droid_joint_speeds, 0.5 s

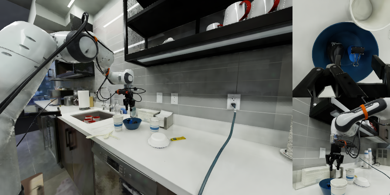R joints 7 24 16 -90 -7 112 24, 627 238 170, -1 1 -100, -3 100 1, 54. Camera 111 -438 359, 74 67 -9, 67 -74 0

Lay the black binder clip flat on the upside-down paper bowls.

[0.02, 0.09, 0.00, 0.11, -0.02, -0.02, 0.01, 0.38]
